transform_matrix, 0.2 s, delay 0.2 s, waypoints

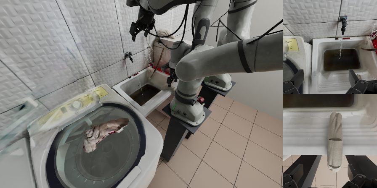R 204 37 83, -6 0 -100, 6 -100 0, 88. L 346 273 489, 48 -3 -88, -2 -100 2, 88. Camera -183 706 700, 55 -45 -70, -66 -75 -4
right matrix: 0.996 0.061 -0.063 0.204 0.061 -0.998 -0.001 0.037 -0.063 -0.003 -0.998 0.083; gripper: 0.088
left matrix: 0.876 -0.016 0.481 0.346 -0.003 -1.000 -0.028 0.273 0.482 0.023 -0.876 0.489; gripper: 0.088

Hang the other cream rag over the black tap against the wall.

right matrix: 0.996 0.059 -0.073 0.232 0.059 -0.998 -0.004 0.039 -0.073 0.000 -0.997 0.173
